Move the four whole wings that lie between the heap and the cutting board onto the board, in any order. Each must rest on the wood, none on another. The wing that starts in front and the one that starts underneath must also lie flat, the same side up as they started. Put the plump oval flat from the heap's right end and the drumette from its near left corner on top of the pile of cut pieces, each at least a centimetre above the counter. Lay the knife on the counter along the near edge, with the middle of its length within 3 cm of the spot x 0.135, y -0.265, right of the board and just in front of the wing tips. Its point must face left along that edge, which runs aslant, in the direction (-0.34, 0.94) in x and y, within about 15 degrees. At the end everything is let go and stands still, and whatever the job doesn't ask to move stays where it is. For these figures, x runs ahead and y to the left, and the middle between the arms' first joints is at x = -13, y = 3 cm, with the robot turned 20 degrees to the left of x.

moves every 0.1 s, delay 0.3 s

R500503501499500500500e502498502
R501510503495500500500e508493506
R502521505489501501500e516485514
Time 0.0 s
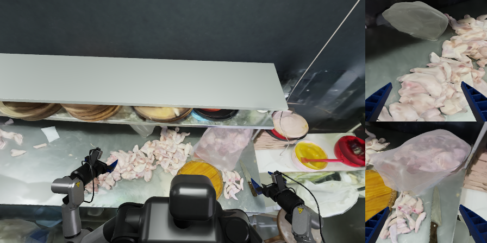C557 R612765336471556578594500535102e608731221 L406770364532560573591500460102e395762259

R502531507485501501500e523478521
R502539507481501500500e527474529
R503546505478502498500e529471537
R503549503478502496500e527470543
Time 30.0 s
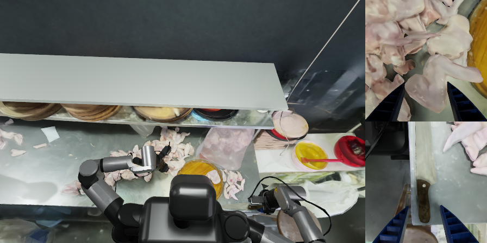C557 R617806306482598501502499600045e624713244 L481801362520595524584497445059e407730328

L567514474499520499490e551521524
L570514467499521499490e558520521
L569512461499522500490e561518516
L563511458500522500490e561515510
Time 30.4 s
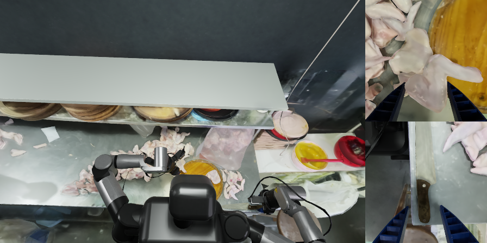C557 R617806306482598501502499600045e624713244 L502805357526595518571494429059e421736337

L556509456501520500490e557512505
L545508460501517501490e550509500
L533506467501513501490e539507498
L519504480501508501490e523504498
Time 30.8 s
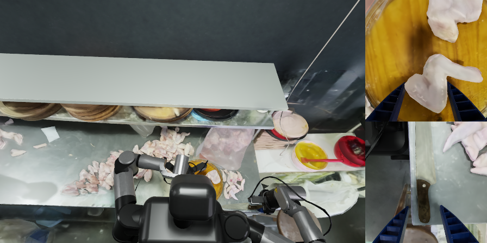C557 R617806306482598501502499600045e624713244 L529809342531595509546494411059e444743343

L507502492500503501490e510502499
L502501499
hold
hold
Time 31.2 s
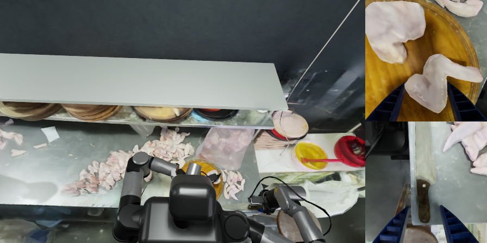C557 R617806306482598501502499600045e624713244 L541811331531595505532495405059e457746343

hold
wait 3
L500500499500501500522
L500500500500501500522
L499498500500500499518e499483504
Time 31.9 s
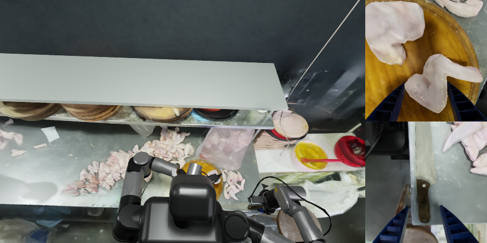C557 R617806306482598501502499600045e624713244 L541811331530595505532495405059e458746343

L499497500e499476506
L495494502
L495491500
L490472499e493468504
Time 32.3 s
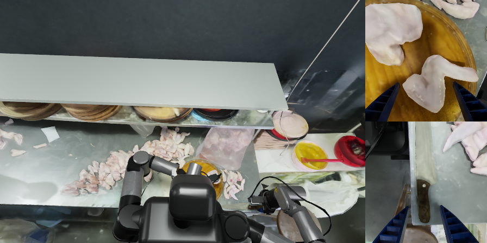C557 R617806306482598501502499600045e624713244 L542811330532595505531494405079e458743344

L485453498e488452505
L491466502
L497489502
hold
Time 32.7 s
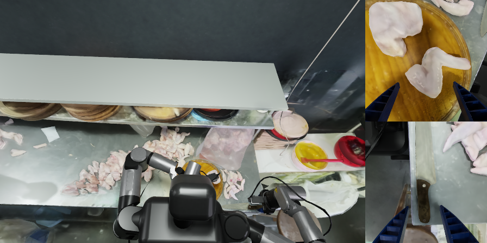C557 R617806306482598501502499600045e624713244 L539806329531595504532494405079e456735345

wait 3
L497500505499497500500e496503500
L492500520497488497500e482513500
L483502540495477495500e465526497
L467508556493468494500e451536492
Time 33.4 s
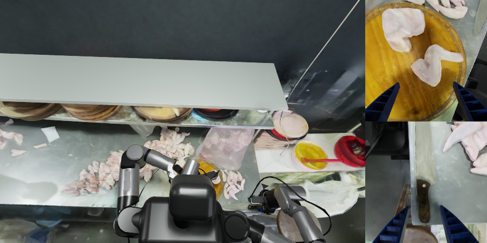C557 R617806306482598501502499600045e624713244 L537797330531595505532495405079e452728346

L449516563492463495500e443539485
L432524561492461499500e442537478
L425528550493464501500e449530474
L432526535495471502500e459522475
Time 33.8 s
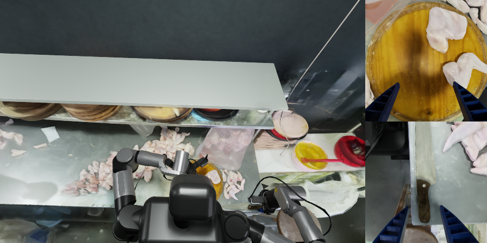C557 R617806306482598501502499600045e624713244 L527798348535593511561486422079e439737343

L453518519497482503500e475513483
L481508506498493501500e491506493
L497502501
hold
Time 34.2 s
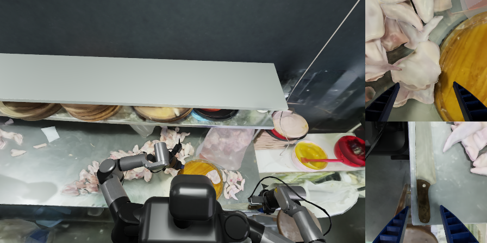C557 R617806306482598501502499600045e624713244 L500808365527595518589483458079e421748335

hold
hold
L501504501500499500523
L502508502500498500523
L503510501500498500514
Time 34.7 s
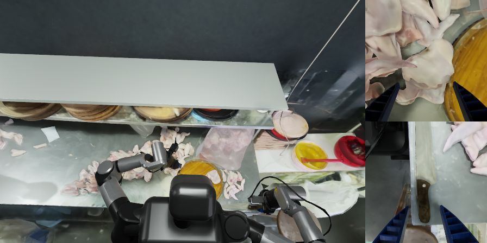C557 R617806306482598501502499600045e624713244 L497809366526595517591483462079e419749333

L503509501e500491504
L502508501500499500500e500488505
L500506503
L501506501500499500500
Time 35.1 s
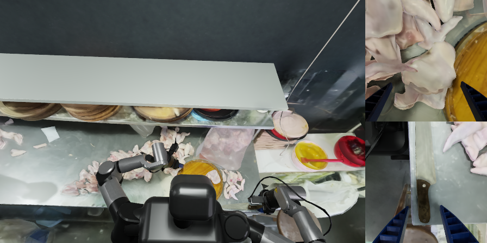C557 R617806306482598501502499600045e624713244 L498812367526595518592482464101e419750333

L502505501500498500500
L501506501
L501506500e502496502
L501506500e502496502
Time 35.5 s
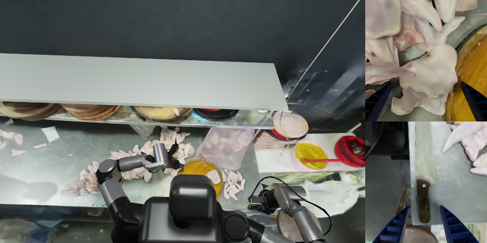C557 R617806306482598501502499600045e624713244 L498814368525595519592482466101e420748334

L501504501500499501500
L501505502
L502505501500499500500
L501505501
